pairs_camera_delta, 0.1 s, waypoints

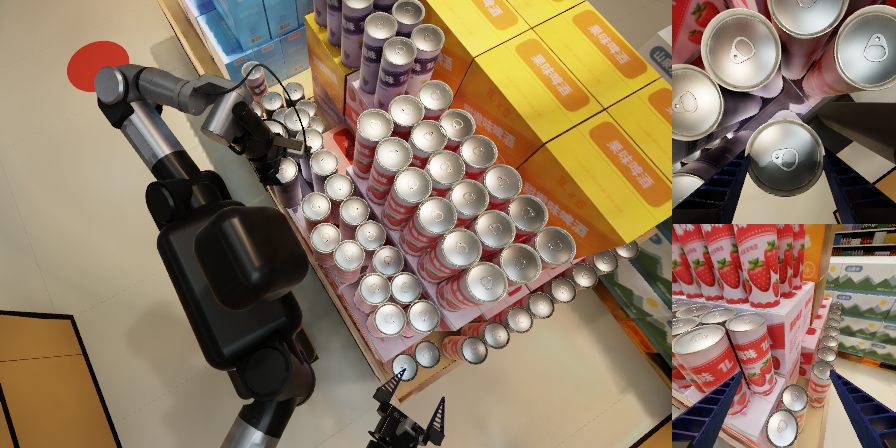R 202 377 846, 56 -69 46, 81 56 -17, 103. L -143 -146 1014, 33 32 89, -15 95 -29, 78. Camera 1145, 0 -28 -96

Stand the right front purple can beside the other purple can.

L: position x=-15 y=-13 z=-1 rotation rx=+0.3 ry=+0.6 rz=-0.4 grip=-11
